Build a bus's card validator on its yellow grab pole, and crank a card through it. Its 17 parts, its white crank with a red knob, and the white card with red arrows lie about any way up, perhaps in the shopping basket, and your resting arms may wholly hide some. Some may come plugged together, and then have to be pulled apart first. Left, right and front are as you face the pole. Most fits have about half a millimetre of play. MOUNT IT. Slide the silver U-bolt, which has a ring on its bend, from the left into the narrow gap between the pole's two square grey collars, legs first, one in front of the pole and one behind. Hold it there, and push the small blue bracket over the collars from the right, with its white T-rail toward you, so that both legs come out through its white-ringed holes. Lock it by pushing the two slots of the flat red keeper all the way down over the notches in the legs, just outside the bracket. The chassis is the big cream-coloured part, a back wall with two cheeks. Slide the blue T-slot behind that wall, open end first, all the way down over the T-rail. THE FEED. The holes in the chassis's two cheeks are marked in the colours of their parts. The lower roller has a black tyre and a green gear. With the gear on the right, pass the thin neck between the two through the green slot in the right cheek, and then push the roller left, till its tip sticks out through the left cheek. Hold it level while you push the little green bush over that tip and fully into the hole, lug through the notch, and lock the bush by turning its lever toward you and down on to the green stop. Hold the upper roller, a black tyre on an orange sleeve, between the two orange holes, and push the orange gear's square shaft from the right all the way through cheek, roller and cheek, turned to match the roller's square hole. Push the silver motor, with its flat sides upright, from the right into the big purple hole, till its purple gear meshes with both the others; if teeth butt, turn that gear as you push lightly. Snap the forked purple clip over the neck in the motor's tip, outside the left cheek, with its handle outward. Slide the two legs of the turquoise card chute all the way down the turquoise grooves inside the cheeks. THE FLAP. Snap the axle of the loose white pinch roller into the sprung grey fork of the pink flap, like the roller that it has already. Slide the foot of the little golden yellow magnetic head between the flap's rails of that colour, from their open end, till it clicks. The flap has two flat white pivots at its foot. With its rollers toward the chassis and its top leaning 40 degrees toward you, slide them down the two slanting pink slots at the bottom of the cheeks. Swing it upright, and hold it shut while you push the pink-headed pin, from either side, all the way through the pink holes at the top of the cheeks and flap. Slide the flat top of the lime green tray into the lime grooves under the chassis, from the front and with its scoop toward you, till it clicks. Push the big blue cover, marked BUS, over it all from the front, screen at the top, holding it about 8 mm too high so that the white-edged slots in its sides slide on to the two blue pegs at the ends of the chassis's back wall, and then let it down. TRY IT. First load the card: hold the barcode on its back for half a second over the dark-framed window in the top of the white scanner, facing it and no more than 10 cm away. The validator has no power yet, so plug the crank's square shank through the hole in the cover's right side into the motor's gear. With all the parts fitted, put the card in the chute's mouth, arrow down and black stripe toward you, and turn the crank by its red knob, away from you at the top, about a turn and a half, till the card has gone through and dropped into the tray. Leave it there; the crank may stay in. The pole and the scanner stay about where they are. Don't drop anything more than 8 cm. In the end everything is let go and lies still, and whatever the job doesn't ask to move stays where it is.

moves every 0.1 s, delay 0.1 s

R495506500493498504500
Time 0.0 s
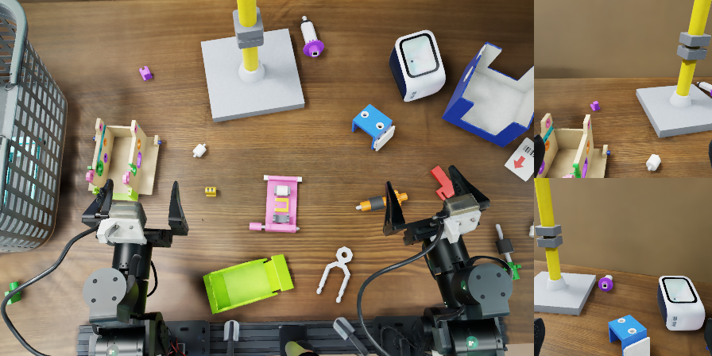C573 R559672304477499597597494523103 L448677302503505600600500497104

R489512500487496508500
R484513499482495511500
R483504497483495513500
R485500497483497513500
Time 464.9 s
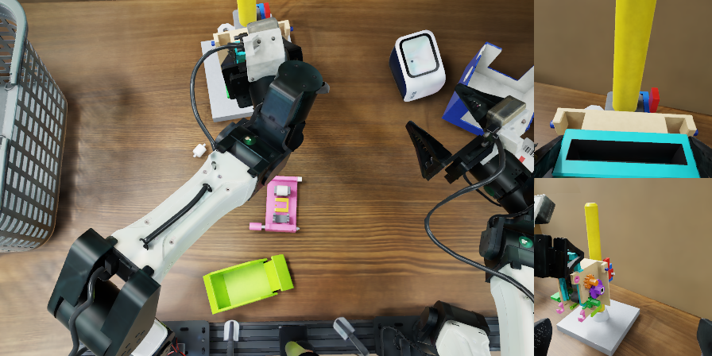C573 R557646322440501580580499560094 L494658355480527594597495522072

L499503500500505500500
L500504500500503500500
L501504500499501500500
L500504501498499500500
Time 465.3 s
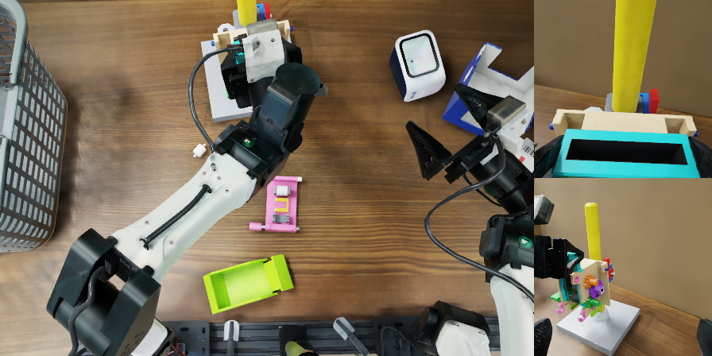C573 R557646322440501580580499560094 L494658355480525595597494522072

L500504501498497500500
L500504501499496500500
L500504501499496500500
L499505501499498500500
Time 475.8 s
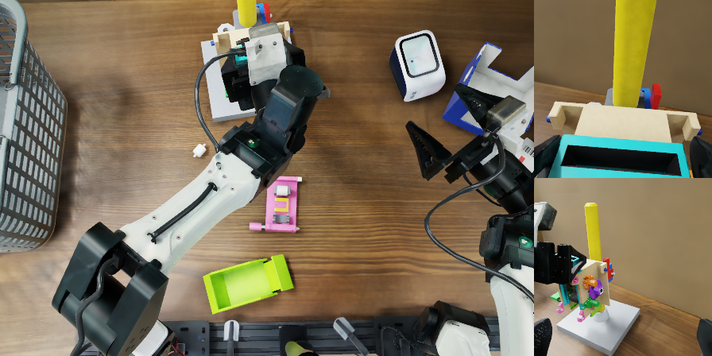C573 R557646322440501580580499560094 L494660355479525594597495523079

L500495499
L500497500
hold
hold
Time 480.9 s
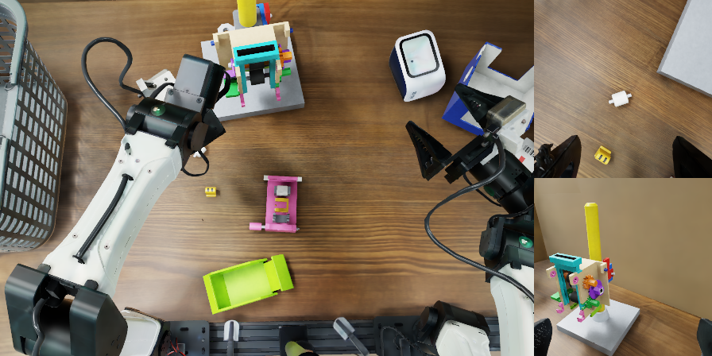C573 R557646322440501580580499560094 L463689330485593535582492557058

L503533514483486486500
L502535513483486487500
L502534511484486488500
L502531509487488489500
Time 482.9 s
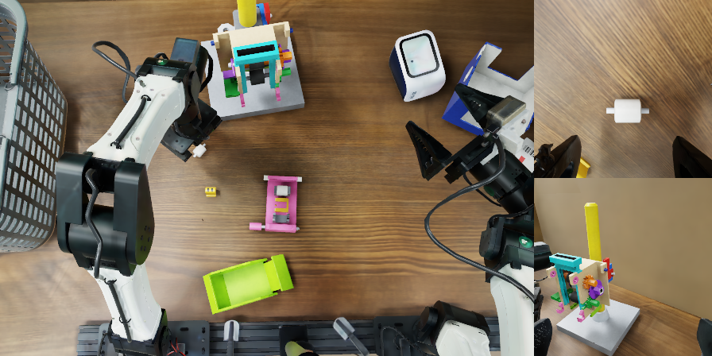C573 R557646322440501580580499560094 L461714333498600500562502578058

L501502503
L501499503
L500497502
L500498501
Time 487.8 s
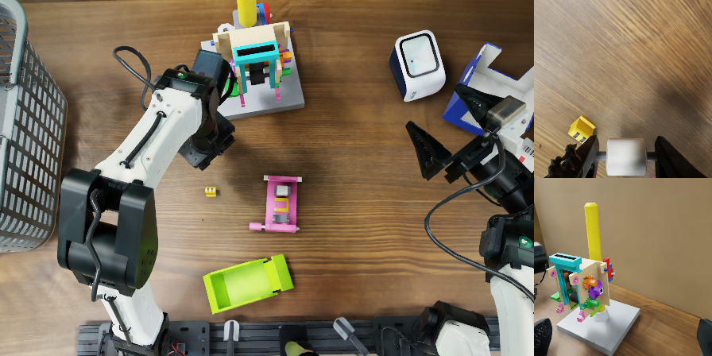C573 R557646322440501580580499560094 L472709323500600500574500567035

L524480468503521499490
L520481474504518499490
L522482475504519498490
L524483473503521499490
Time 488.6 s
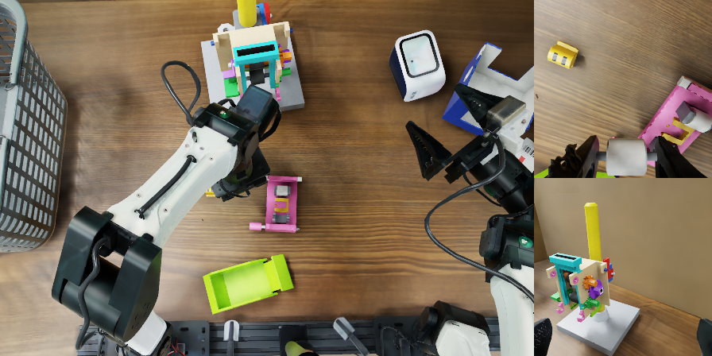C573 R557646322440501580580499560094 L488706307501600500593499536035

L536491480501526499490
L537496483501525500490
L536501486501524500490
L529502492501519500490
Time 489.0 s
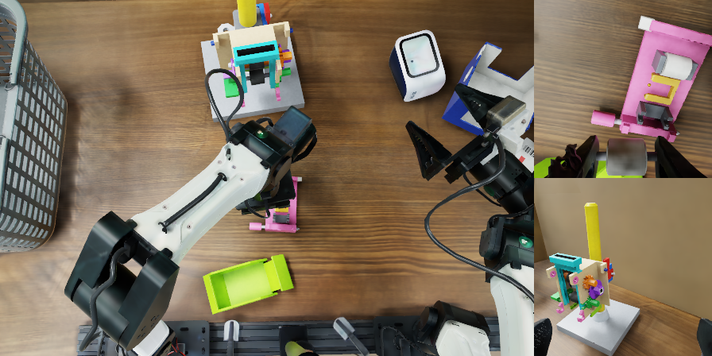C573 R557646322440501580580499560094 L500707299499600498599501511035

L520505496501513499490
L517506501502509498490
L514508501502508498490
L510507499501507499490
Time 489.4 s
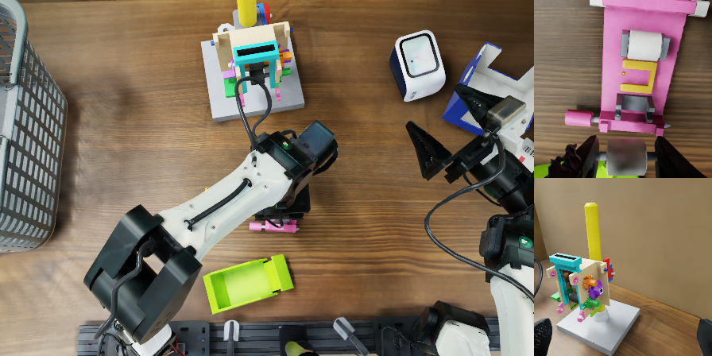C573 R557646322440501580580499560094 L505711298499600498600501501035

L505507499501505499490
L502508498500504500490
L501509498500503500490
L501509499500503500490
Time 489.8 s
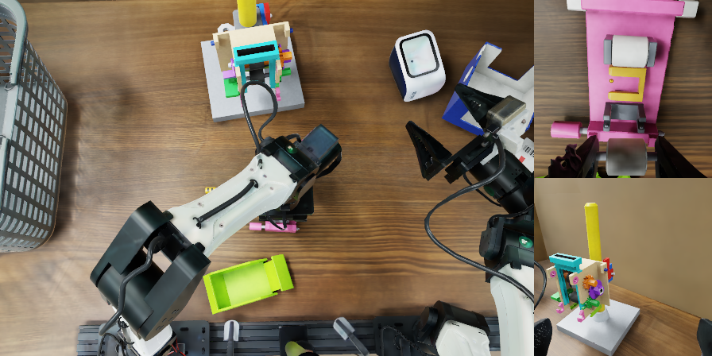C573 R557646322440501580580499560094 L506714298500600499600500499035

L500508499500503500490
L500507499
L500505499
L500502500
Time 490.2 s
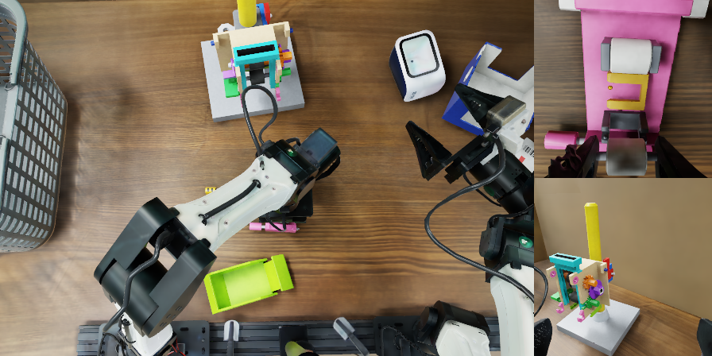C573 R557646322440501580580499560094 L506717298500600499600500499035

hold
hold
hold
L501500499498504500490
L501501498495505501490
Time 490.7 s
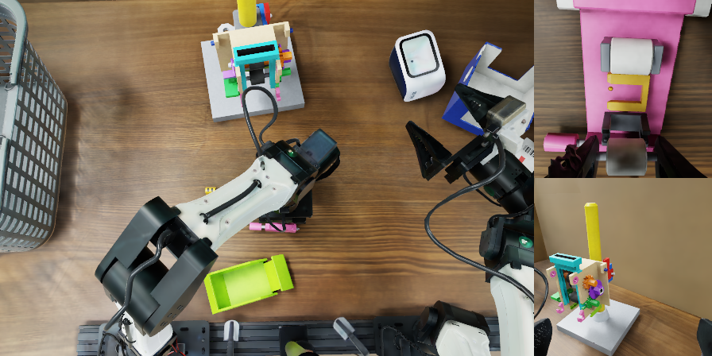C573 R557646322440501580580499560094 L506717298500600499600500497035

L501503498495505501490
L504501501498503499490
L506496504500502498490
L505496503
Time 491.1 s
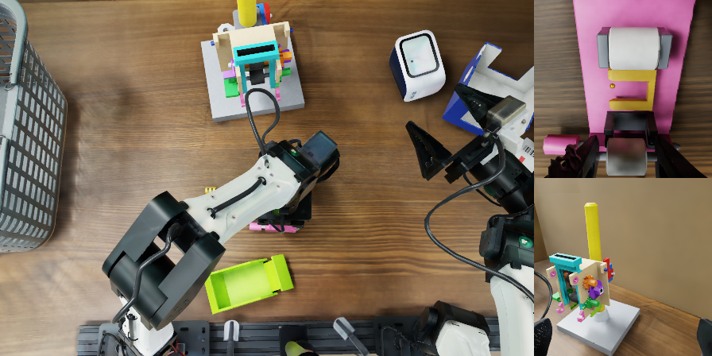C573 R557646322440501580580499560094 L505719296497600495600502493035

L505496503
L505496503
L505496503
L504496503
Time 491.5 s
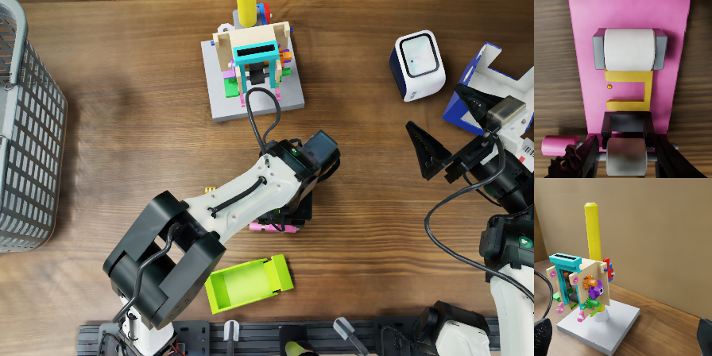C573 R557646322440501580580499560094 L506719296498600494600502493035

L503496503
L501497502
L500498501
hold
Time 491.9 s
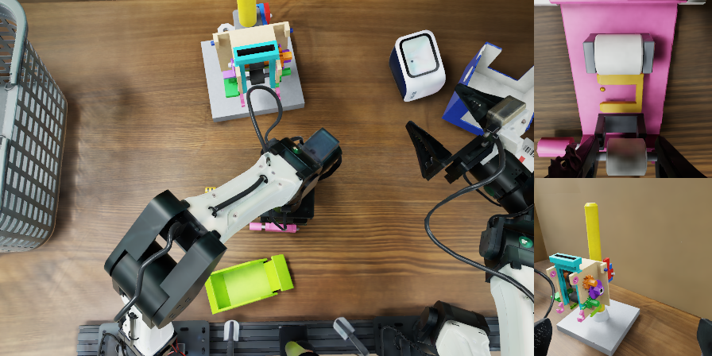C573 R557646322440501580580499560094 L506719297499600494600501493035

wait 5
L499499501
L497498500
L498499500
L498500500
L498500500
L498500500
L498500500
L498500500
L498500500
L498500499
L498500499
L498500499
L498500498
L498500498
L499500498
hold
hold
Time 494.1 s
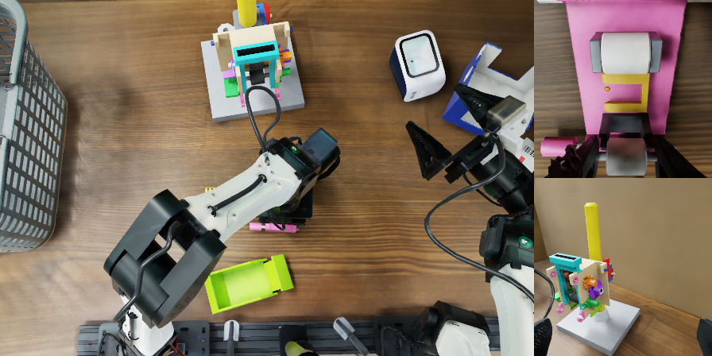C573 R557646322440501580580499560094 L506719297498600494600501493035

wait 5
L500501500
L500502500
L500504500
L501504501
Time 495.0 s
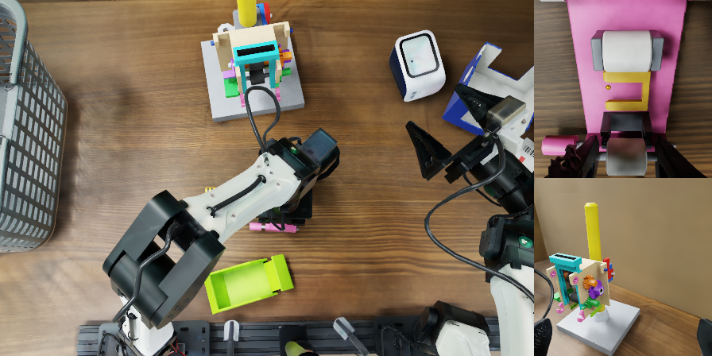C573 R557646322440501580580499560094 L505719296498600494600501493035

L501505501
L502506502
L501507501
L501508501
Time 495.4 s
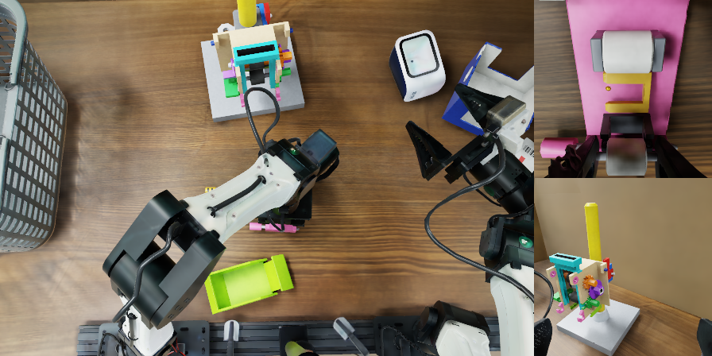C573 R557646322440501580580499560094 L506720297499600494600501493035

L500509501
L500509501
L500508500
L500508500
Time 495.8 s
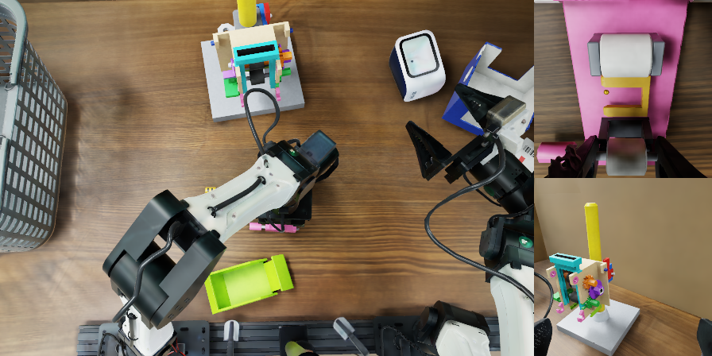C573 R557646322440501580580499560094 L506720297499600495600500493035

L500507500
L500507500
L500507500
L500507500
L500507500
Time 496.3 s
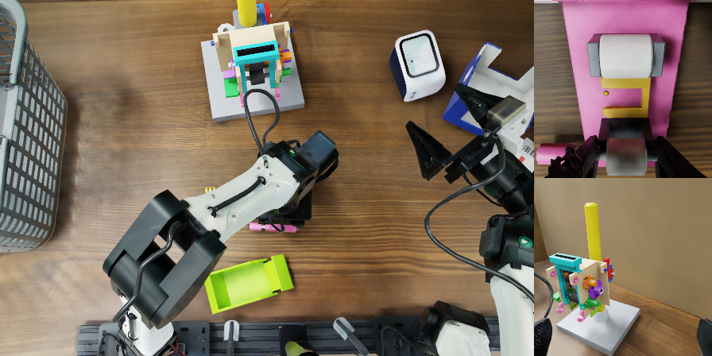C573 R557646322440501580580499560094 L506721297500600495600500493035

L500506500
L499505500
L500503500
L500502500
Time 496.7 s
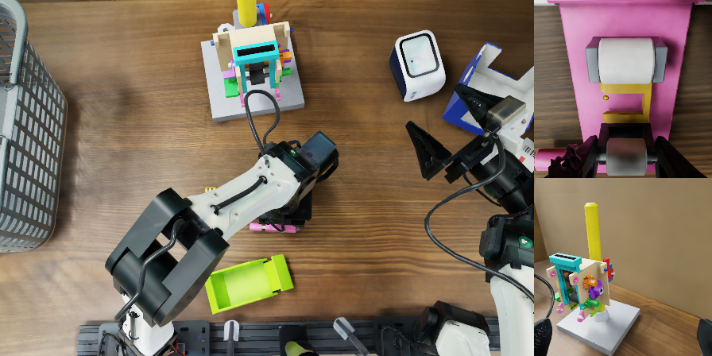C573 R557646322440501580580499560094 L506722297499600495600501493035

hold
hold
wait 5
L500503499500501501490
L499506498499502502490
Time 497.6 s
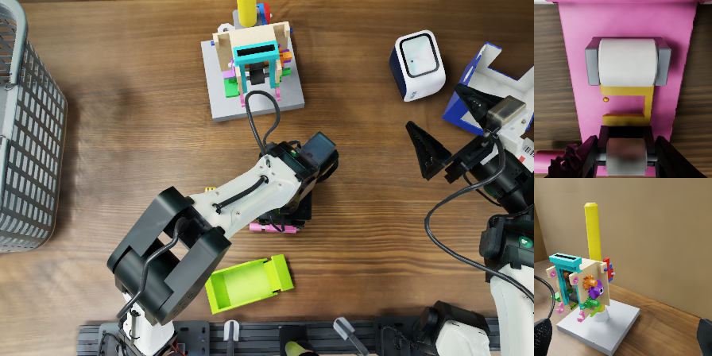C573 R557646322440501580580499560094 L506722296499600494600501493035

L497509496499502503490
L496509496499502502490
L494511495499501503490
L492514493498501504490
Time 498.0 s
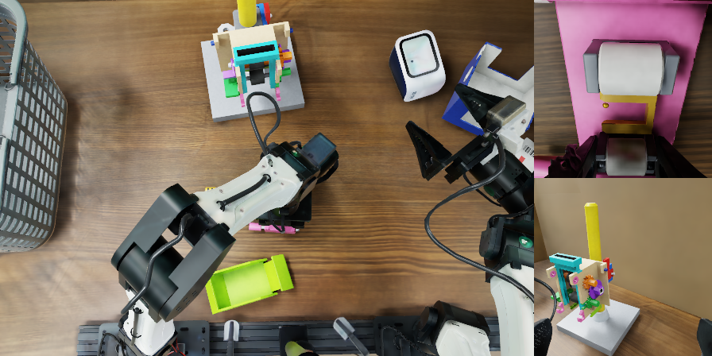C573 R557646322440501580580499560094 L506724296498600493600502492035

L490517491497501505490
L488521490497501506490
L488522490496501507490
L487523489496501507490
L490520491497501505490
L492516492497501504490
L494512494498501503490
L497509496499501502490
L497508496
L498507496
L498507497
L498507497
L498507497
L498507497
L498507496
L498507497
L498507497
L498507497
L498507497
L498507497
L498507497
L498507497
L498507497
L499502499500501501490
L500497501
L500498501500501500514
L501498502500501500508
L501498502501501500506
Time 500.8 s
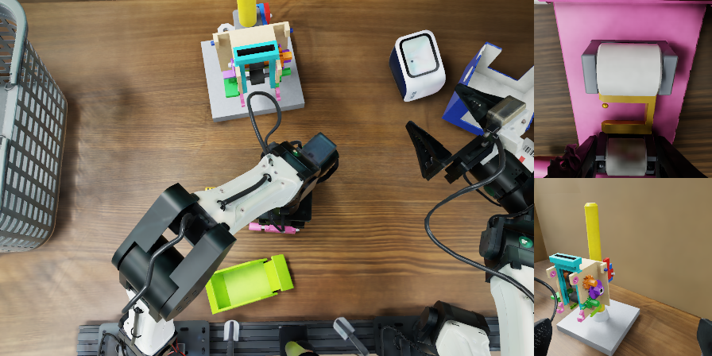C573 R557646322440501580580499560094 L506724296497600492600502491044

L501497502
L501497502
L501497502
L500497502
L501492503
L501488503
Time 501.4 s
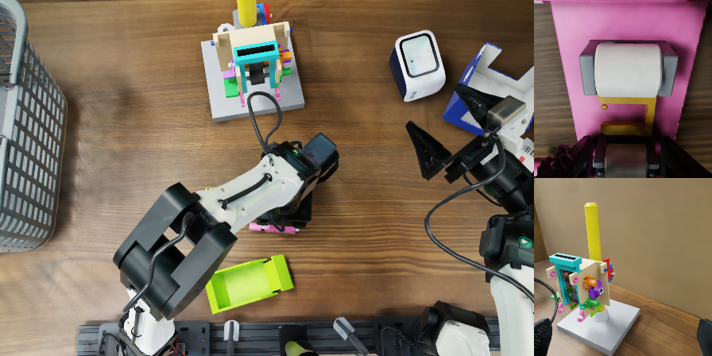C573 R557646322440501580580499560094 L506724296497600492600502490042

L501480504
L503474505
L504478506503500497500
L505482507504500496500
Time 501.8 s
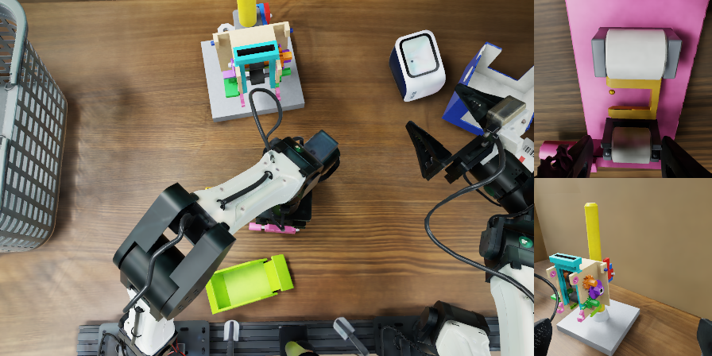C573 R557646322440501580580499560094 L505721296495599490599504490042

L503486505504499497500
L503487505503499497500
L503487505503499497500
L503487505503499497500
L503488505503499497500
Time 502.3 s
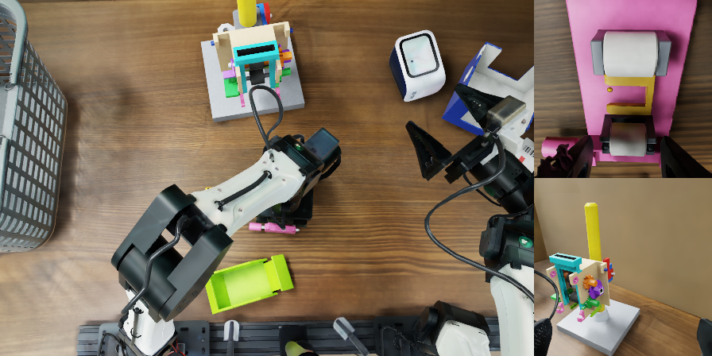C573 R557646322440501580580499560094 L506719296496600491599503490042

L501493503
L500498501
hold
hold
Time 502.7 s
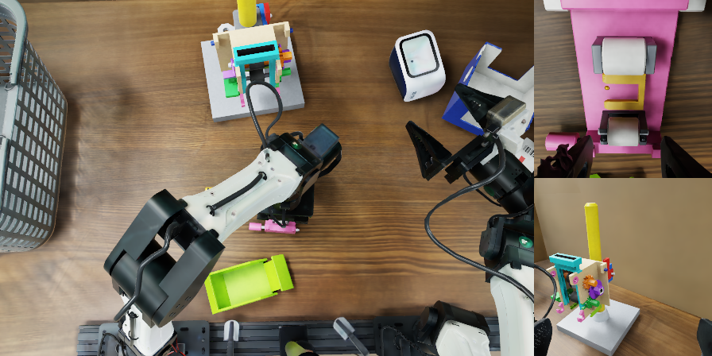C573 R557646322440501580580499560094 L506717297498600493600501490042

hold
R493512505498496496500 L496489502498505498500
R486524511495492493500 L491477505497509496500
R480533513494489489500 L490474510497514492500
R476531513497487487500 L493477512498518488500
R479519509502488487500 L496486507498518489500
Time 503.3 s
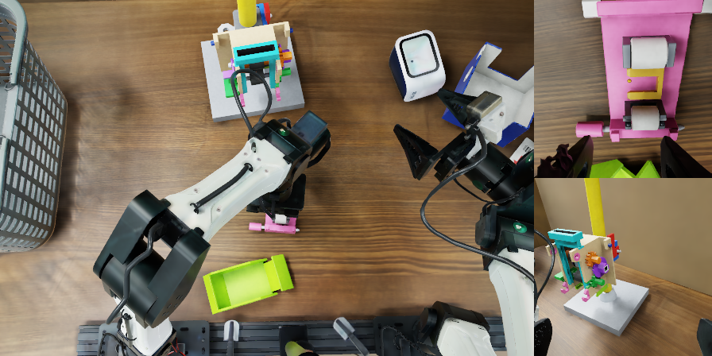C573 R553659326434514574575503566094 L501710300501600491599498483042

R479520507502487488460 L495491503497520489500
R477523506501486488460 L494491503497521488500
R478520505501486489460 L494492503498519489500
R477521503502485490464 L494492503499519488495
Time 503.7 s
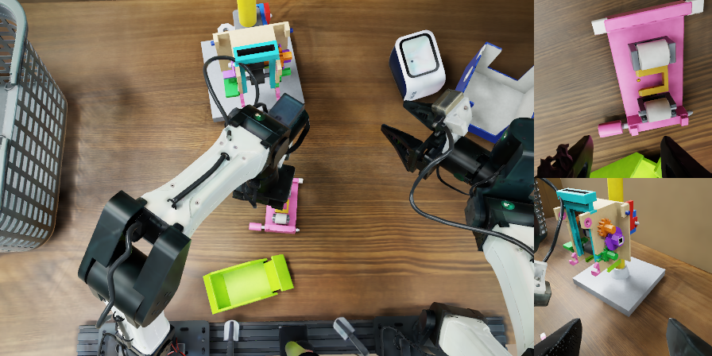C573 R547670328428525564567501574044 L497708303508599488594489469042

R475522502503484490476 L494493502499521487495
R477520500503485491493 L495494501499518488500
R476522498502484492500 L494495501500519487500
R474522497503482492500 L493496500500520487500
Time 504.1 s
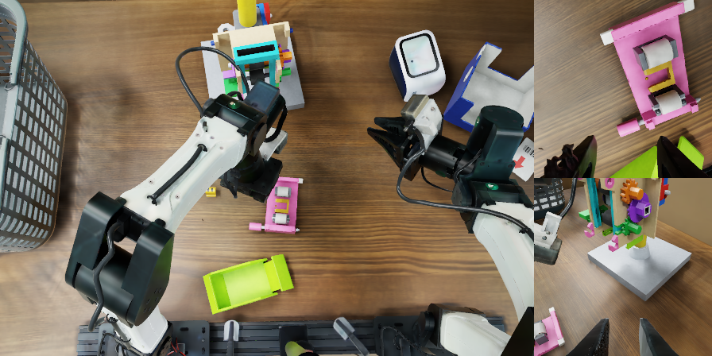C573 R541679328423534554556498583020 L494705306516598488587480455038

R476520497503484493500 L493497498500518488500
R475521495503483494500 L493499497501519488500
R474523493502482494500 L492500496501520487500
R476521493502483495500 L493501495500518488500
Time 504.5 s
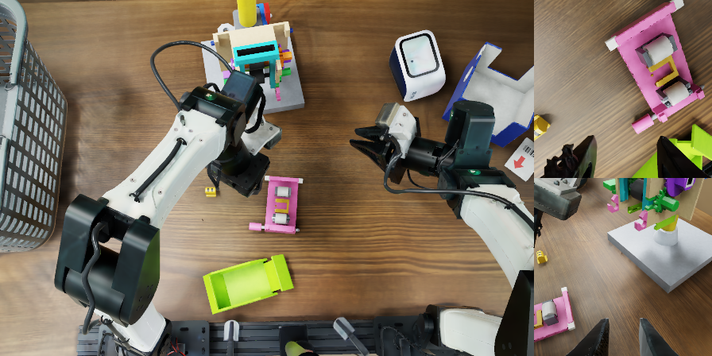C573 R533689325418542540543498590020 L490703308524596488577473442038

R476522491503482496500 L492502495501518487500
R474522490503482497500 L492502495502519486500
R475521489502483498500 L493502494502518487500
R475523486502482498500 L493502494504518487500
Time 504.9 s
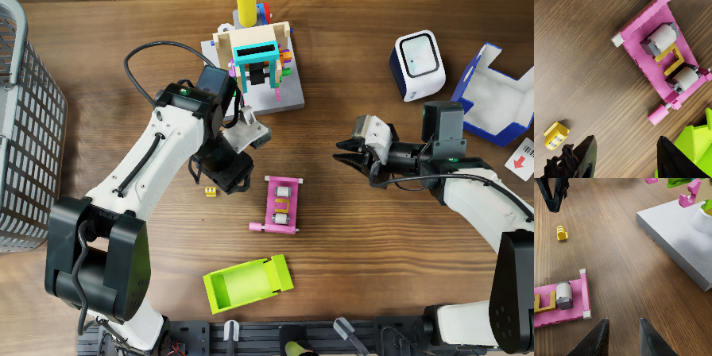C573 R527700321415547525528499596020 L485703310532594487565469431038

R474524486502482498500 L493502494505519486500
R476521487502484499500 L494502495504517487500
R477520488502486500500 L492503497506519485500
R478520490502488500500 L491505496508520484500
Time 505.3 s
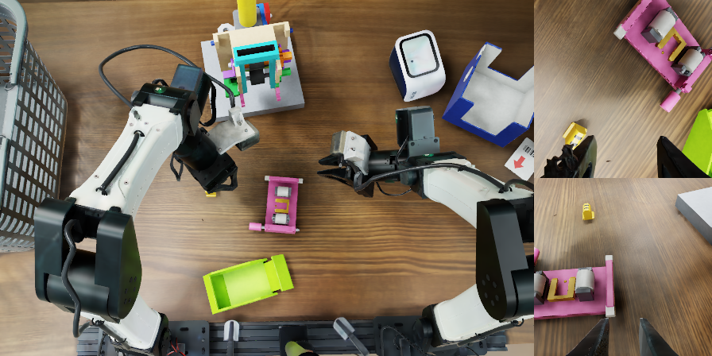C573 R521709317415551512514500599020 L481703310539591487552467421038

R482513494502491501500 L488507495510521482500
R489504497502494501500 L488507496512522481500
R493498501503496502500 L489506496514522481500
R494496502502497502500 L490506497516522481500
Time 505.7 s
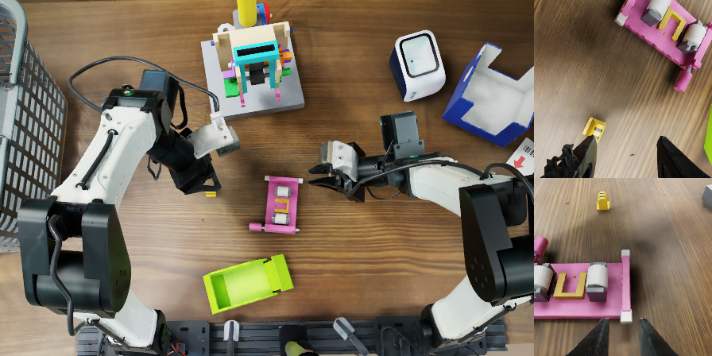C573 R518713315414551507508500600020 L473704311549587490534470411038

R494497501502497502500 L491507496517521481500
R494497501501497502500 L492507496518520482500
R495498500 L494510495519519482500
R496498499 L497511495518518483500
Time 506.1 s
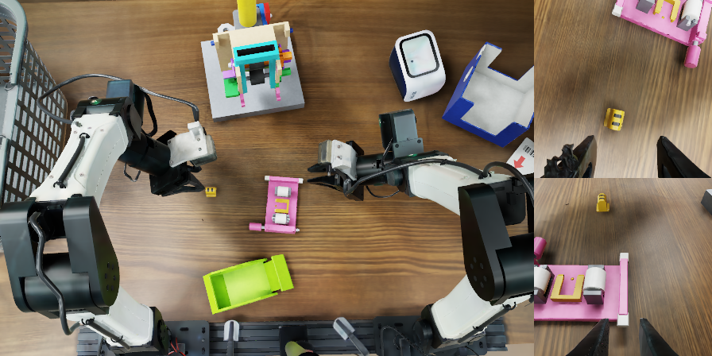C573 R517712315414550507507498600020 L466706311559581496516483403038

R498499498 L502509494514514486500
R499499498 L507511495510511488500
L510513494506508490500
L510515493504506491500
